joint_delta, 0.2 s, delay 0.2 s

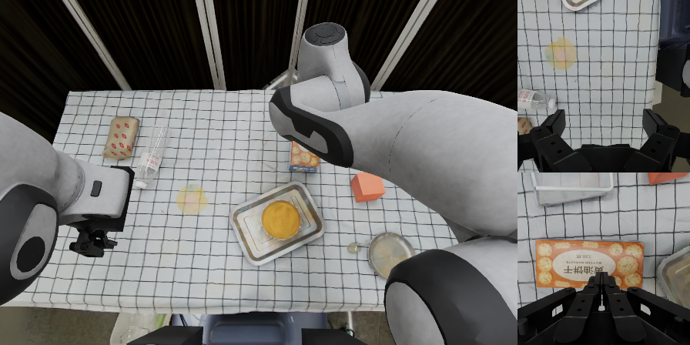R joints 3 25 7 -107 -12 131 66, 628 -153 148, 1 -10 -99, -100 6 -1, 1. L joints 1 -41 0 -154 1 113 46, 328 257 308, 0 2 -100, -100 0 0, 85. Camera 219 -12 833, 37 0 -93, 2 -100 1

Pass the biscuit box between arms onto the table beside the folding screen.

R518554489567483470523499
